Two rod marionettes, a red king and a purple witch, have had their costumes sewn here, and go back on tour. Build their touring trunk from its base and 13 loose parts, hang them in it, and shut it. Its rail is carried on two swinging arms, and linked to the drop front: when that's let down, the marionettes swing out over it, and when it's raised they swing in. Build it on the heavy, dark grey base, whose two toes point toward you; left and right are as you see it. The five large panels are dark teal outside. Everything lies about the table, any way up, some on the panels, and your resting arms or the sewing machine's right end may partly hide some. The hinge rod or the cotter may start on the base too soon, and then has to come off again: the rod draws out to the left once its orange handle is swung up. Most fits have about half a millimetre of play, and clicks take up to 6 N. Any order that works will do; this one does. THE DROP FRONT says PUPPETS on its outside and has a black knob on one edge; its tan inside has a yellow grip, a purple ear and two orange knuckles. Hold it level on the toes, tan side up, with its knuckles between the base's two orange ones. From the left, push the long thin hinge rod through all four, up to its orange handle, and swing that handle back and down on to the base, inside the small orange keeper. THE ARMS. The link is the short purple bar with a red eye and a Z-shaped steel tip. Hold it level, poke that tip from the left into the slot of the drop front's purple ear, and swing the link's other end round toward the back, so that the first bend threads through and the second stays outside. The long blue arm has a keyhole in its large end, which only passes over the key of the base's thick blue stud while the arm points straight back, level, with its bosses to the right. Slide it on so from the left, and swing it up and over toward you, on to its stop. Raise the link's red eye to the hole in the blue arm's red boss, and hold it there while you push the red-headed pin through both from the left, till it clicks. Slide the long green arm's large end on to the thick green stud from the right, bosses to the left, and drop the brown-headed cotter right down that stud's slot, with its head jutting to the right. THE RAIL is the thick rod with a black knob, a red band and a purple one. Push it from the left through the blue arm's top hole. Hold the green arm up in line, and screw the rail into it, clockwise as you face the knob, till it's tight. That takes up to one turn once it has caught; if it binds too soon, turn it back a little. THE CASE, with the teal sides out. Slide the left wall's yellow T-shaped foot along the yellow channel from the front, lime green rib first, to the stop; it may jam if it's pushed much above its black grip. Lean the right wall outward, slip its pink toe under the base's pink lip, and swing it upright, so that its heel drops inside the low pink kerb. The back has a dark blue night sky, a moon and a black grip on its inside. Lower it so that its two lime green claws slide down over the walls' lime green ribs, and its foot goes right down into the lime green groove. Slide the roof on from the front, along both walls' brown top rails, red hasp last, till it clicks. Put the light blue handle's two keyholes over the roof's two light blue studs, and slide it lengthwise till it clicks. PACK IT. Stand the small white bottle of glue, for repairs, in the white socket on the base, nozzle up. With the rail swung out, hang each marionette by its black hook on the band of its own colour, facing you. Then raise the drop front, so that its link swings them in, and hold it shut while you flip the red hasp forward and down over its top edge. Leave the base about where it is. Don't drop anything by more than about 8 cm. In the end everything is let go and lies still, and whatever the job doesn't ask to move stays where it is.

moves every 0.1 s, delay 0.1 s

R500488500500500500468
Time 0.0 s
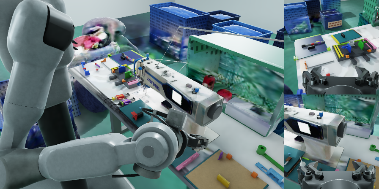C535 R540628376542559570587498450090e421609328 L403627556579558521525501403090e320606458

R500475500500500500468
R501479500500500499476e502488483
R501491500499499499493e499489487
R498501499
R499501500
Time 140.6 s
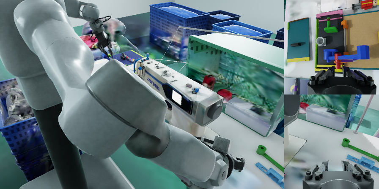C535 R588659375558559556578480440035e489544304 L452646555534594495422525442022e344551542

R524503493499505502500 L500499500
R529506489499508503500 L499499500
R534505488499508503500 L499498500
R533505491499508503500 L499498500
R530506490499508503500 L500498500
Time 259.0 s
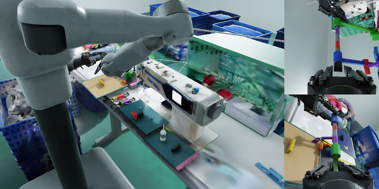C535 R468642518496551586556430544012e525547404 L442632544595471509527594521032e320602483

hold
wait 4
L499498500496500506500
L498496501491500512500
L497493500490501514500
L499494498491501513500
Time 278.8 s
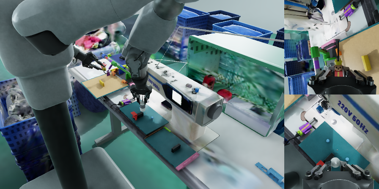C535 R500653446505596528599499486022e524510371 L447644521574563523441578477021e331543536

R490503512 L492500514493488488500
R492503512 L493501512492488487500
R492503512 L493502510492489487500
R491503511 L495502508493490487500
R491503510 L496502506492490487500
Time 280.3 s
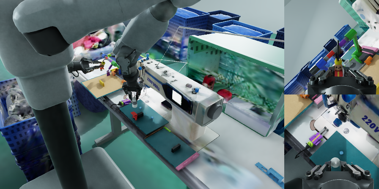C535 R490657459504596528599500485022e525516389 L444642530586515548528565430021e348561541

R495503506500499501500 L501502499489494485500
R496503506 L502501497489494485500
R496503505 L502502497489495486500e496522490
R496502504 L501502497488496487500e488519487
R496502504499499501500 L500502499487496487500
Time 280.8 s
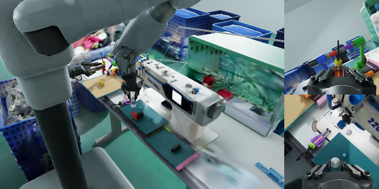C535 R489659461504596528599500486022e525518392 L444643529584504554548543423021e349571538

R497502504 L502501498486497487500
R497502504e501505502 L502501498486497488500
R497502502499499501500 L501501498485497489500e490510491
R497501502 L501501498484498489500e488507491
R499500502 L500501500491499494500
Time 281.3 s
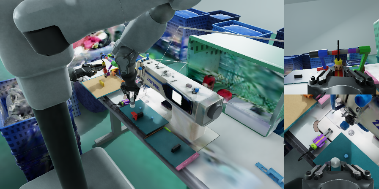C535 R488660462503596526599501487022e525519393 L445644528581500558558506419021e345578534

R498500501
hold
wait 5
R500504501 L503501503499500501500
R500508501 L507503507499499502500
R500510500 L511502509
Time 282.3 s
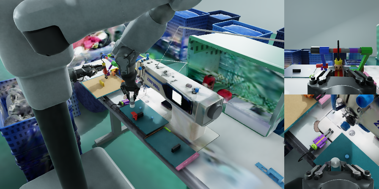C535 R488661462502596526599501487022e525520394 L445645528581502559559501419021e343578532

R499509500 L512501507e493505494
R500507499 L509501504e489506491
R500505499 L504504504
R501503499 L504505503
R500503500 L505504502
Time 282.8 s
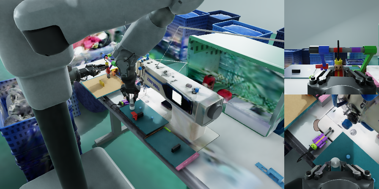C535 R487664463502596526599502487022e525522395 L449646531580502560560501420021e341580531

R501502500 L503502501e490505492
L503502501e488506490
R501501500 L500505501
R501502499 L501506500
R500502499 L501505499
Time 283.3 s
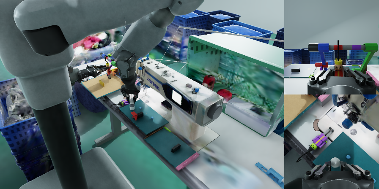C535 R487664463502596526599501487022e525523396 L450648532580502560560501420021e339582528

R500502499 L501503499e494503494
Le493502494
hold
hold
hold
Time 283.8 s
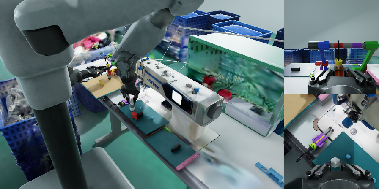C535 R487665462502596526599502487022e525523396 L450649532580502560560501420021e338583527

hold
R500500500500499499514 L501500500500500500514
R500500500500499499512 L500500500500500500513
R500500500500500500508 L500499500500500500511
hold
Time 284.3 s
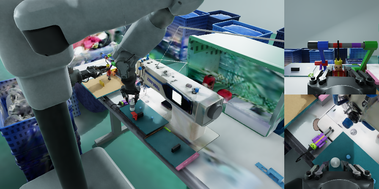C535 R487665463502596526599501488032e525523396 L450649532580502560560501420032e338584526

hold
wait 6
R499490497 L492500495
R499480495 L485500489
R499474494 L480501485
R500474496 L480502484e483498490
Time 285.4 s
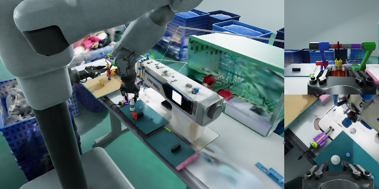C535 R487661461502597526599501487033e525520393 L447648530580501560560501420034e336583526

R508481486501494499500 L491502480499503505500e484496492
R517489476501487498500 L502501478499505509500
R520495472500489498500 L507497481499505507500
R521495472500488498500 L511498478498505509500
R522494471501485499500 L516499476497506512500
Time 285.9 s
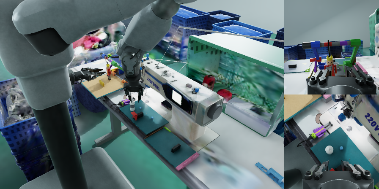C535 R492654452500596527600499504033e524512380 L445649520583512555554507416034e332581524

R519496477501490499500 L515496480497505508500
R521496477501490498500 L515495481496504509500
R522495475501484498500 L518499476495505513500
R519496481500490498500 L516494482496504507500
R521496483501490497500 L515494482495503507500
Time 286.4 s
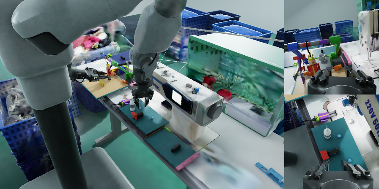C535 R500653439494596528596497529033e521506365 L453649509583532546545512411034e334579527

R520496479501484497500 L517499478493503513500
R526497473501482497500 L523493471492504513500
R526498474501482496500 L522492471492505512500
R525500474501483495500 L519494471491505512500
R521501475501482496500e493499479 L518494473492504512500
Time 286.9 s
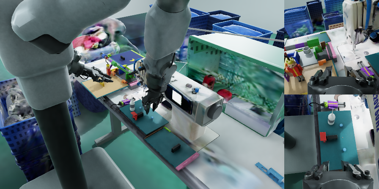C535 R509652429490596528582492556033e517500358 L459651497574557535536510407034e340584527

R520502475501482495500e494504476 L518494473492505512500
R519503478502483495500 L518495473492505512500
R516504478502483495500 L517495476494505511500
R516505477501482494500e495506479 L517497475494505511500e545512505
R515505478501482494500e495510475 L515499479495505511500e549504509
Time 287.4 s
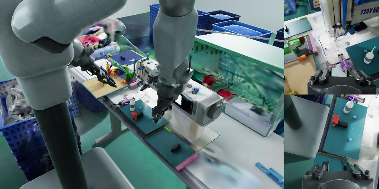C535 R517654417489596526557485580033e515500351 L466650483560578519526503403034e355593527

R513505482502483494500 L516499481496506510500
R513506482501483493500 L515500482496505510500
R511506482500483493500e496509481 L516500483497504509500e547495507
R511506483499483493500e495513477 L517500486498504508500e549486511
R511506487501483493500 L515501488499505508500
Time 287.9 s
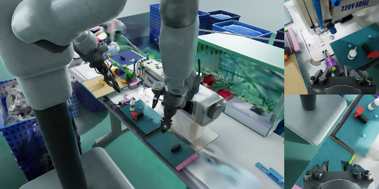C535 R523657406492597524526479594033e513503343 L472651472545589506516499401034e377594530

R510505488500483493500 L514502489499504508500
R510506487498483493500e497508488 L513503489499503507500e539483505
R510505489498482493500e497511486 L514502492499502506500e539476509
R510504493499483493500 L513501495500502506500
R509503494497483493500 L512502494500502505500
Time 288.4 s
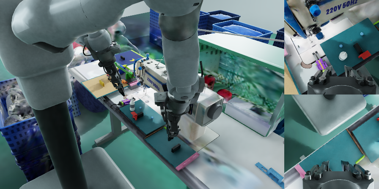C535 R528660400497598520491480598033e512508337 L478651466533594501510497401034e396587532

R508504493496483494500e501507496 L511502494501501504500e529480502
R505502497497489496500e498512488 L507502497e525474507
R506502499497491497500 L507501500501500501500
R505502500496488497500 L505502499501500502500
R506501499496489497500e502507498 L505501497e520480502
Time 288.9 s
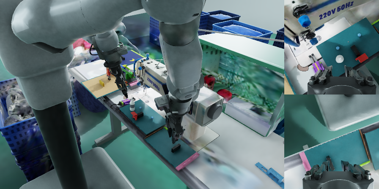C535 R531661397501599513467488594033e512510336 L481652463528596500509497400034e407580533

R505501498495488498500e502509497 L505501498501500501500e521474504
R505502500495488498500 L506500501502499501500
R505501500495489498500 L505501499
R504501499493487499500 L504501498501498501500e517480500
R504500498490485500500e512495529 L504501499501497501500e520474501
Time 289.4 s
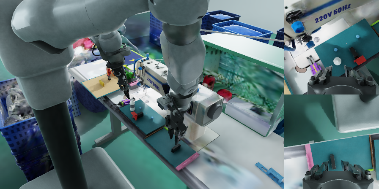C535 R533662396502600504448497585033e515511339 L483652462526597501511498401034e414574533

R504500500493490500500e508498520 L505500502
R504500502498496500500 L501501502
hold
hold
hold
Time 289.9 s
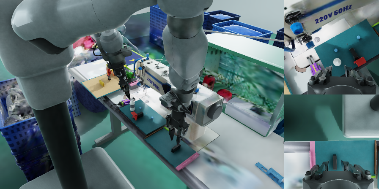C535 R534662395501600497439503579033e517511346 L484653462525597502513499401034e418568533

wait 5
L503510501
L505518502500500499500
L503522502e508493498
L500515500e510486499
L503509503
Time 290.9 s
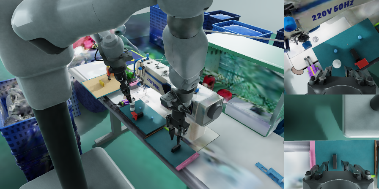C535 R534662395502600497439503579033e518511346 L486659462526596502513498401034e419568533

L503509502
L502510501
L501510500e506496498
L501508499e507494498
L502505502
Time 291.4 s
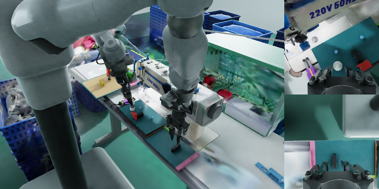C535 R534662395502600497439503579033e518511346 L487663462526596502513499401034e422566532

L501505501
L501506500
L501506499
L500504499
hold
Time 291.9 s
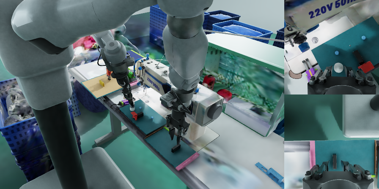C535 R534662395502600497439503579033e518511346 L488665463526596503513499401034e423565531

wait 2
L499501499500500500494
L500501500500500500494
L500500500500500500488
L500500500500500500488
L500500500500500500488
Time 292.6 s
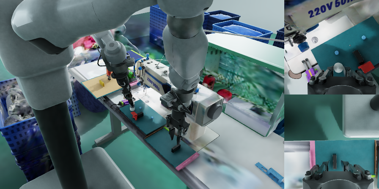C535 R534662395502600497439503579033e518511346 L488665462526596502513499401025e423566531

L500500500500500500488
L500500500500500500488
L500500500500500500489
L500500500500500500494
L500500500500500500494
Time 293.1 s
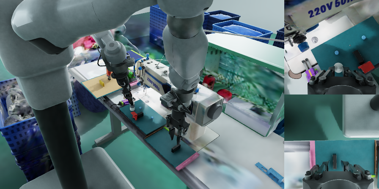C535 R534662395502600497439503579033e518511346 L488665462526596502513499401021e423566531

L500500500500500500494
L500500500500500500504
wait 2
L500492500
L500485500
L501479500
L502479502
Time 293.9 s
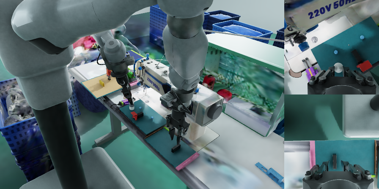C535 R534662395502600497439503579033e518511346 L487663462526597502513499401021e423565531

L497485516504503500500
L494491531507505501500e497471510
L492494535507505501500e497468510
L491493535506504500500
L488493536505504499500
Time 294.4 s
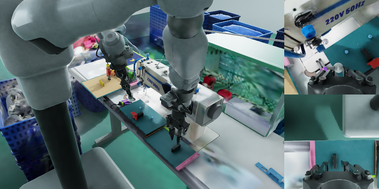C535 R534662395502600497439503579033e518511346 L485657472525596508507506400021e421554536

L489494531503503499500
L491492530502503498500e481473513
L492490532502504497500e479467513
L494490531502502497500
L496490529501502497500
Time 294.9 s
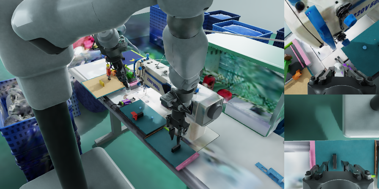C535 R534662395502600497439503579033e518511346 L481653488530595511501511401022e411543542

L499487531500503496500e473474510
L499489527500501496500e482472506
L502488528500501496500
L504488530499502496500
L504490526500500497500
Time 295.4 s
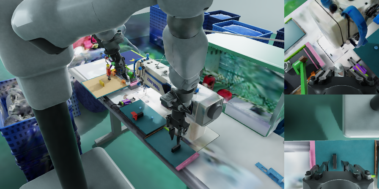C535 R534662395502600497439503579033e518511346 L480649498535593508497510401022e401535546

L506491525499501497500e489476500
L508489528497502496500e487471499
L512487541499501496500
L510491539498501497500
L509495536497501498500
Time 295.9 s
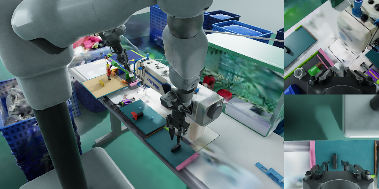C535 R534662395502600497439503579033e518511346 L484644512541591504494507400022e392526547

L508496536497500498500e497483497
L507499534498500499500e504480495
L506500535500501500500
L504503531499501501500
L502505529498501501500
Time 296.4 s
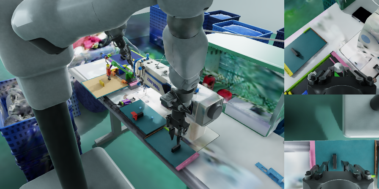C535 R534662395502600497439503579033e518511346 L487644528543590497491501400022e390520546

L500507527499501502500e511491496
L498509526e515490495
L499507524500501503500
L498507523500500503500
L498507520500500503500
